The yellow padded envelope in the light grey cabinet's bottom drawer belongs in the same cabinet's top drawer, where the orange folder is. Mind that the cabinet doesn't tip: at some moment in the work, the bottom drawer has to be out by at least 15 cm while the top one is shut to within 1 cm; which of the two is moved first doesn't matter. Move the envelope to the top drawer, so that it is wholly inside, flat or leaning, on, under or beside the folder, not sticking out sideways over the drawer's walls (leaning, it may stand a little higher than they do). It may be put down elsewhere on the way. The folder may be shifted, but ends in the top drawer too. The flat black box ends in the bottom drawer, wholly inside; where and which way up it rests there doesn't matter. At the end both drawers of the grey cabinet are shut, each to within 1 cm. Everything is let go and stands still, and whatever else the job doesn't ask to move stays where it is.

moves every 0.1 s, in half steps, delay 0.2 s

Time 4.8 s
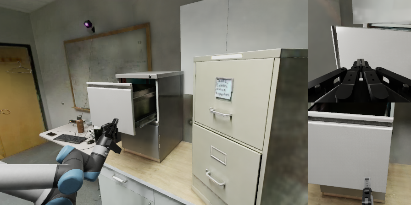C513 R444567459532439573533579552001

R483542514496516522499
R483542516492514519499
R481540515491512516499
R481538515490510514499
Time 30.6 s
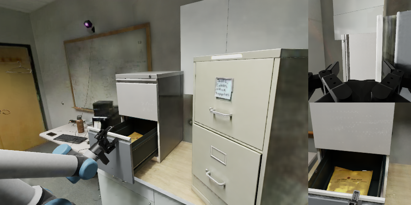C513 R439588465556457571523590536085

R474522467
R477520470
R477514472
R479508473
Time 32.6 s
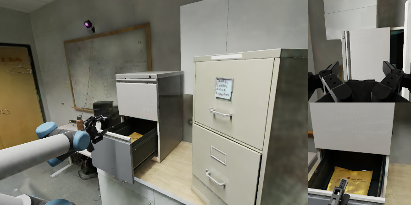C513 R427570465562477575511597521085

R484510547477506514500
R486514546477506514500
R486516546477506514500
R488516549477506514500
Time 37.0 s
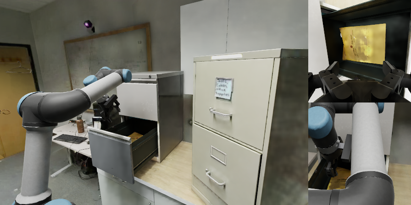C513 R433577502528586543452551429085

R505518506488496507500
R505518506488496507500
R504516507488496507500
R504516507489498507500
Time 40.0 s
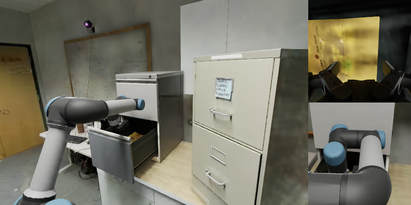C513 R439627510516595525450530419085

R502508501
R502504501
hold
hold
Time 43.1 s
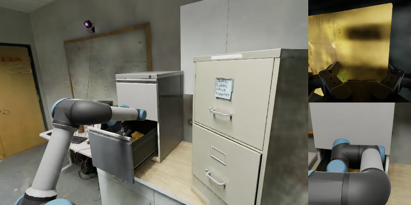C513 R445643519523590536451543424085

R510438515516498488500
R508436515516498488500
R508428515520500487500
R508422515524500484500
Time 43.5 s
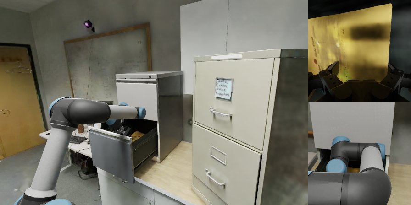C513 R446637521526587541453549426085

R509412517530500482500
R509402517535500479500
R510396522538500476500
R512392522541500475500
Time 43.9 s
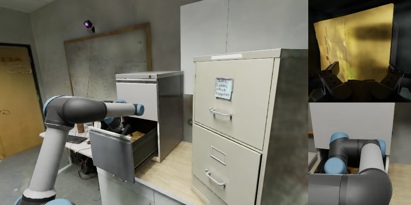C513 R447629523531581550456559432085

R513390525541500473500
R515388527541500473500
R510412522533498479460
R506436514524498484460
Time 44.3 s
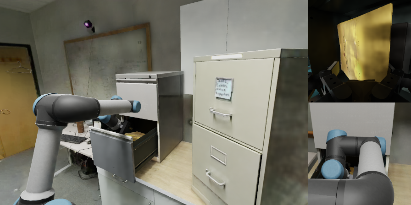C513 R449617526539568562463573443085

R502460507513498491460
R499476504508500494490
R498486501503500497460
R498490499502500499460
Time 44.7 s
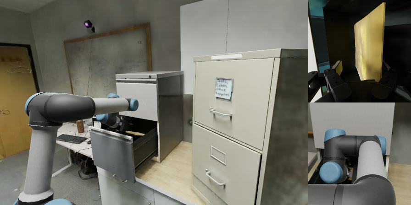C513 R450611527543560568468580449058

R498492499501500498460
R498494499500500500460
R498498499500500500463
R498500499500500500476
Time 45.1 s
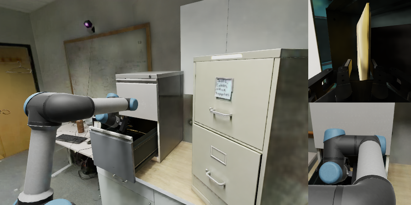C513 R450609527543559568468581450024

R500500500500500500487
R500500500500500500487
R500502500500500500488
hold
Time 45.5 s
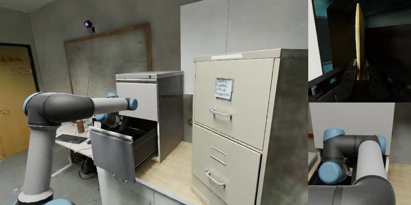C513 R450609527543559568469581450012

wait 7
R485468475
R467436449
R452408423
R440388407
R430380398500504500490
R423378394502506499490
R417380392502512499490
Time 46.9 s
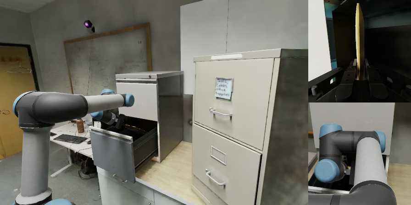C513 R444598518543559568469581450012

R411382392505514497490
R409384392505518497490
R407384393506518495490
R428412418505514497490
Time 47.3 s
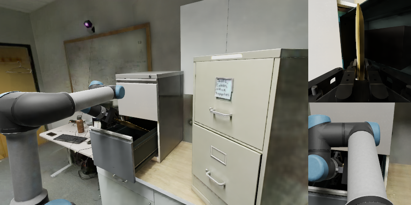C513 R434584506547558567467582453012

R428410418505516497490
R427408416505516497490
R423396415506516495490
R422384412508516494490
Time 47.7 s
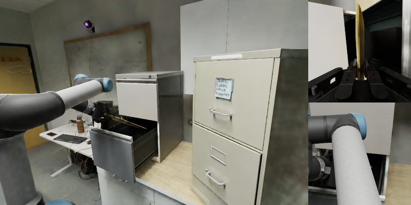C513 R424573495552556565465583457012

R432370421511512491490
R441362430514508489490
R459350448517502486490
R474340461520496483490
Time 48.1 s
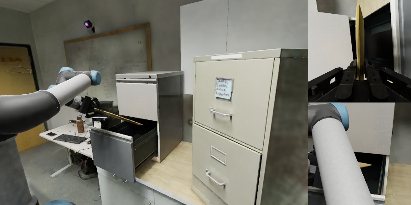C513 R415559485557552563465585461012

R490330478523490480490
R503322490525486478490
R511318499528484477490
R510358501522488483490
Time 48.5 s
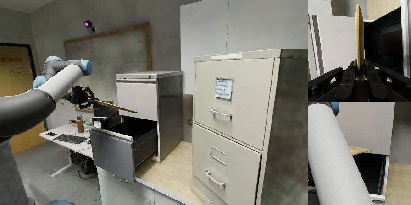C513 R413541481559543568472590468012

R513356504522486482490
R515352506524486482490
R519338508527484481490
R520324510529482479490
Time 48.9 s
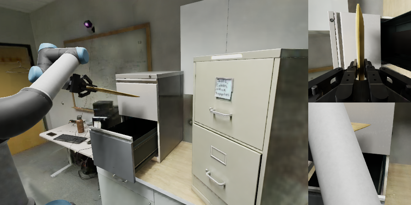C513 R414523482558531575481595475012

R521316508529482479490
R515356506524486484490
R510400503516490488490
R506442502511494493490
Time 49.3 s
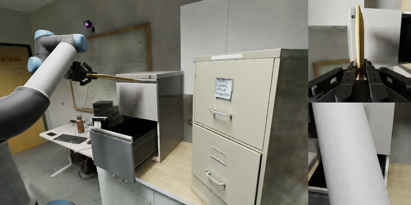C513 R416503483554518582490598485012

R504470501505498497490
R504484501
R502490501
R502496501
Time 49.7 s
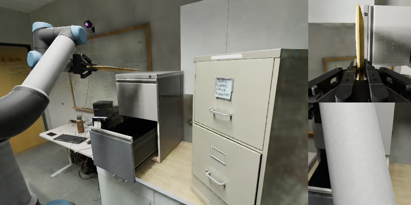C513 R416496483553513584493599489012

hold
hold
R502504501
hold
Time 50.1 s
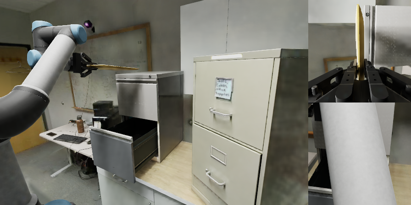C513 R417495483553513584493599489012

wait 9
R518496530
R571494605504500499490
R656496692507500496490
R647496679507500496490
R721504718510500495490
R679506662508500494490
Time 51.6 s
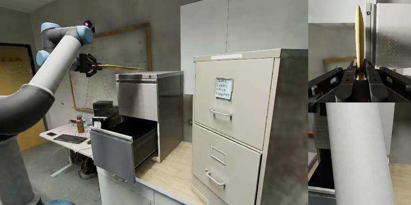C513 R427495497553512584493599491012

R723516664508500494490
R672514616506500493490
R661516598506500495490
R613512563
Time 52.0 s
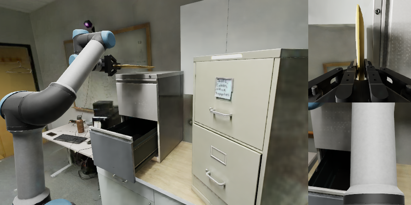C513 R450496518553508584495600494012

R574508541
R541504523
R521502513
R510500507
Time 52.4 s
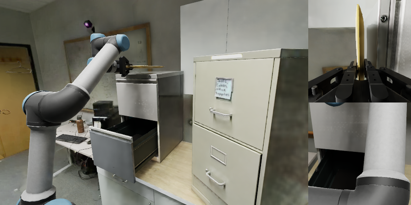C513 R463498525553506585496600495012

R507500504
R503498503
hold
hold
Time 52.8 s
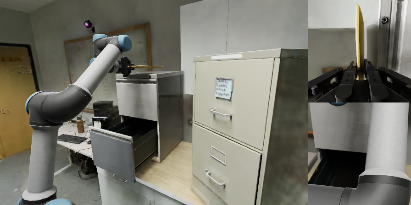C513 R464498526553506585497600496012

hold
R503510505
R505522510
R508532515498500501490
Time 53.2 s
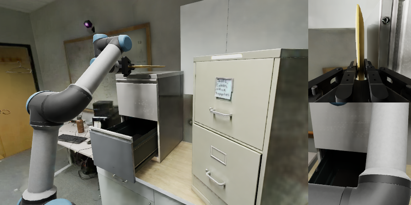C513 R464497526553505585497600496012

R511538518
R511538518
R508530515498500501540
R505524510498500501540
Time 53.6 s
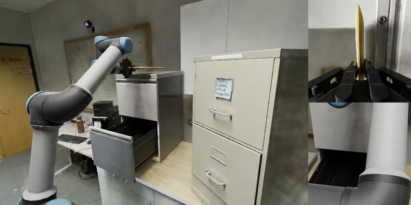C513 R465501528553506585497600495012

R503516505498500501540
R501510502498500501540
R501508502498500499540
R499506502498500499529
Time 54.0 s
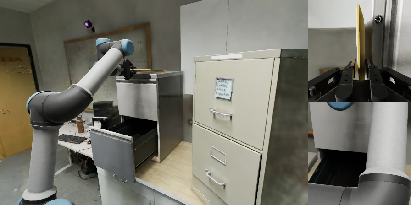C513 R466503529553507585496600495035

R500504500500500500514
R500504500500500500512
R500502500500500500507
hold
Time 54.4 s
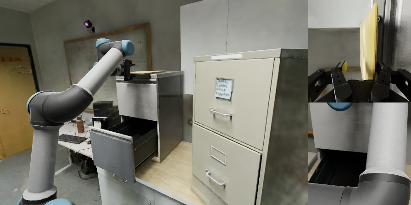C513 R466504529553507584496600494062

R499496498
R499496498
R499496498
R499496498
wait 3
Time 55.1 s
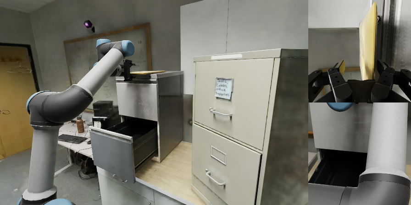C513 R466504529553507584496600494064

R494500492
R489500482
R484500476
R483500474
R483502474
R483502474
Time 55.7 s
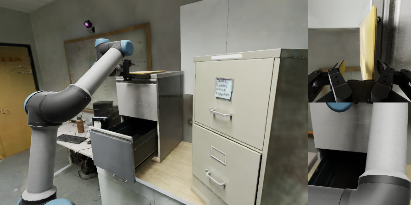C513 R465504527553507584497600494064

R484502476
R485502479
R487502481
R488502484
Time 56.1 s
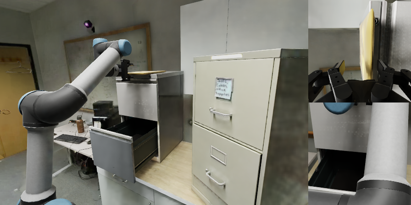C513 R463504524553507584497600494064

R488502484
R489502486
R489502486
R491502489
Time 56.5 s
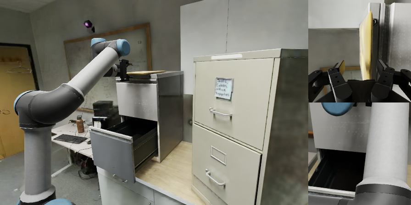C513 R462504522553507584497600494064

R492502491
R492502491
R495502494
R495502494500500500460
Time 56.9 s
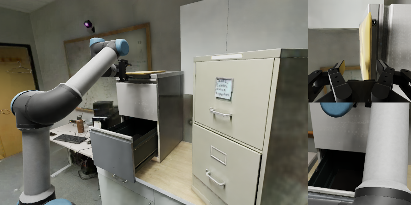C513 R461504520553507584497600494064

R495502496500500500460
R495502496500500500460
R495502494
R495500494499500502460
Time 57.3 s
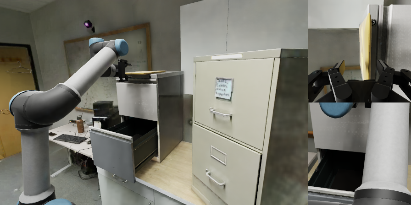C513 R460504519553507584497600494053

R495500494499500502463
R493502494499500502476
R493502494500500500476
R493500494500500500484
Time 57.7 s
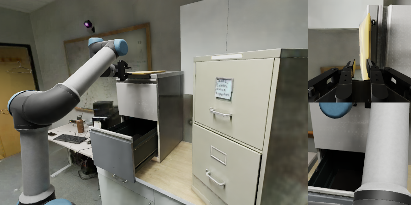C513 R460504519553507584496600494016

R493502494
R495502496
R497502497
hold
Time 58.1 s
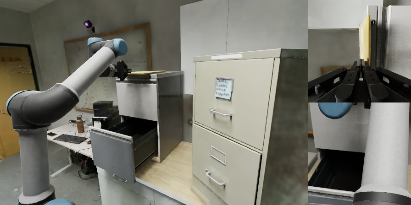C513 R459504518553507584496600494001

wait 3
R490514505499500504499
R462554516495498511499
R417612526488496519499
R362682530480494532499
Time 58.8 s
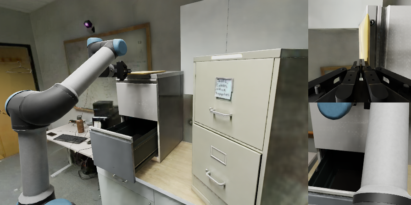C513 R458505518553508584495600494001

R376660524482496526499
R332708511476496532499
R370660503481498523499
R326708482473498527499
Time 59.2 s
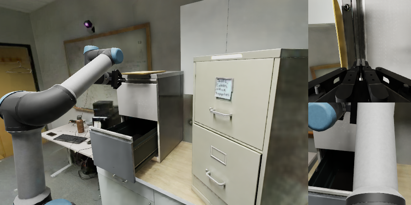C513 R444524521550520585485598486001

R364662481480498519499
R322712452473498521499
R362664457479498515499
R327706422471498514499
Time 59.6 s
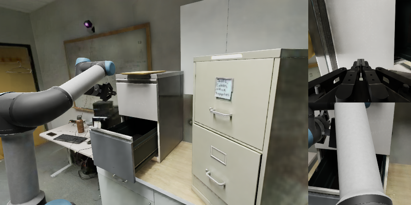C513 R426546520546533582475594477001

R369658434478500510499
R345690398472500509499
R385642416479500506499
R371664387476500503499
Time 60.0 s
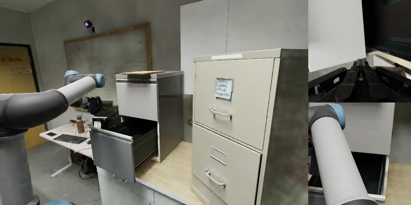C513 R407568512544544579470589467001

R375668367475498499499
R383662359476498497499
R409632377480498496499
R441590412487500496499
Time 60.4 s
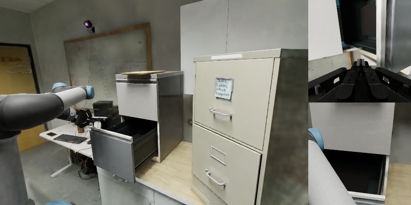C513 R391588498543552574469585458001

R466552446492500498499
R483526472
R493512488
R497504495
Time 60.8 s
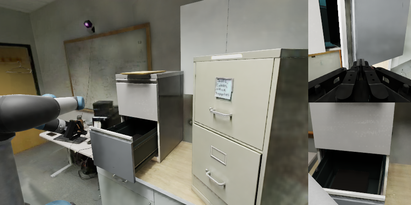C513 R384599488543555571470583453001

hold
hold
R504508507
R509518513
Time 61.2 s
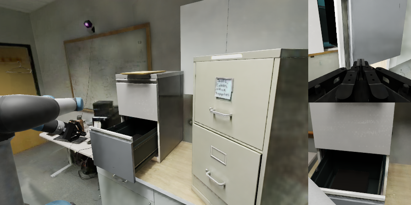C513 R384599487543556571470583453001

R513526520
R517534526
R519538528
R520540531
R520540531
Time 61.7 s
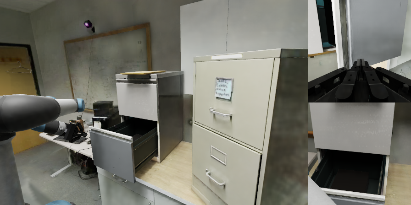C513 R385602490543555571470583453001

R521534533
R523530536
R526524539
R527522541
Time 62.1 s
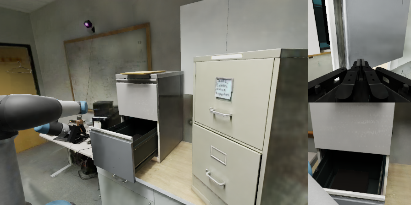C513 R387605493543555571470583453001

R527520543
R526518545
R524514540
R525510541
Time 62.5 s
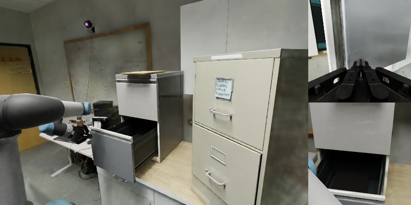C513 R390608497543556571470583453001

R525506541
R529504544
R528502546
R529502548
